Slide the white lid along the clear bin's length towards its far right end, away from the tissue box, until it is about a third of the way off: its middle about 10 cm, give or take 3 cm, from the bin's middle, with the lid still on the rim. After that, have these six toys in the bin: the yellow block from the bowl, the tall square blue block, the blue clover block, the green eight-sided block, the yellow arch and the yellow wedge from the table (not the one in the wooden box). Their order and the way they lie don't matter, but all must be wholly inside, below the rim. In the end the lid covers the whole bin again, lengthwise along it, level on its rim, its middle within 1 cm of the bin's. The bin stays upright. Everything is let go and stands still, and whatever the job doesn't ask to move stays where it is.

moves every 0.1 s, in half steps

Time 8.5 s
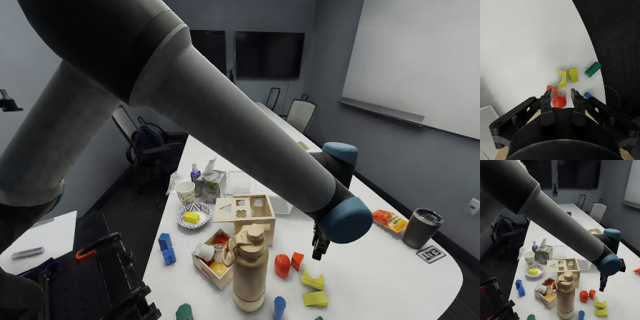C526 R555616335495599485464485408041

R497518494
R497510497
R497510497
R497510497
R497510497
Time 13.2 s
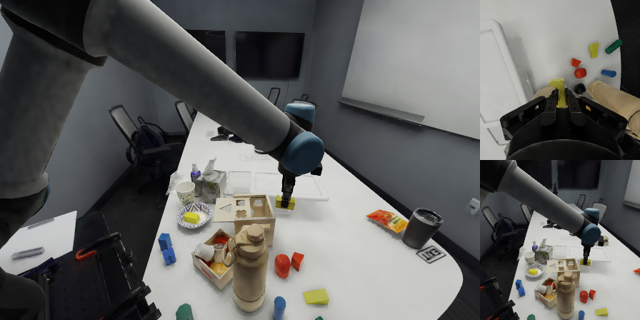C526 R536597369497600497473496404014

R425472632517488494490
R425484632518486496490
R424490633518486496490
R425500632517486494490
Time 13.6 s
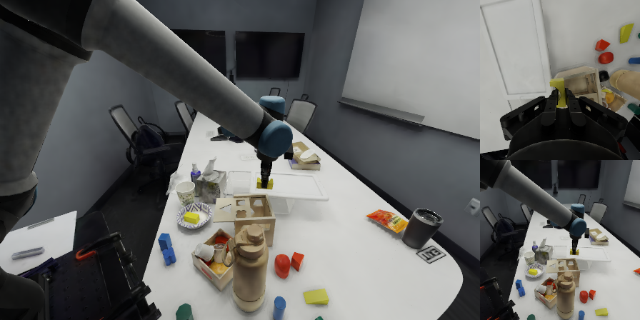C526 R522595393500600508481508402014

R424506633517488494490
R425518632516490496490
R425526629514490497490
R434528612511492497490
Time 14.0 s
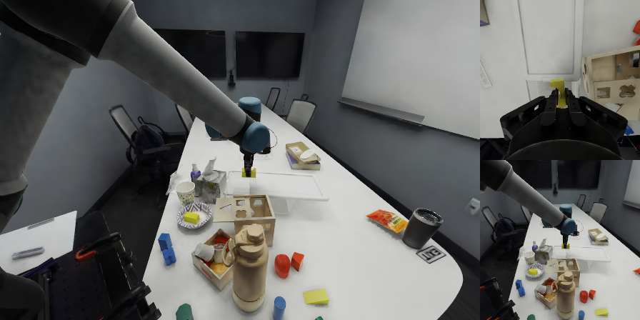C526 R508598416501599517488517402014

R444524596508494497490
R463516568506496497490
R476510547
R490504521
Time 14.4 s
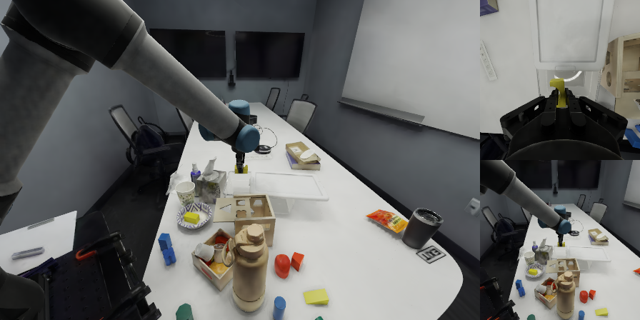C526 R501601428502598520491520403014

R496500510
hold
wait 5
R501514504
R501526507
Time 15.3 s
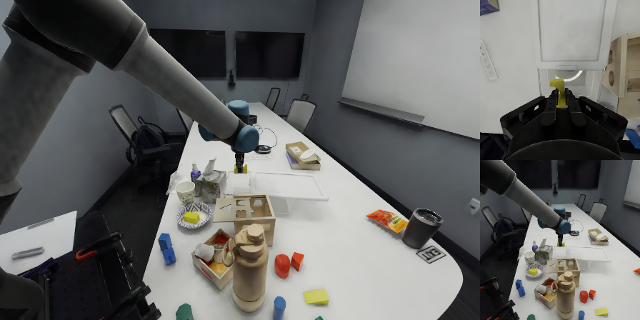C526 R501602429502598520491521403014

R501560513
R501584518
R501610524
R501614524
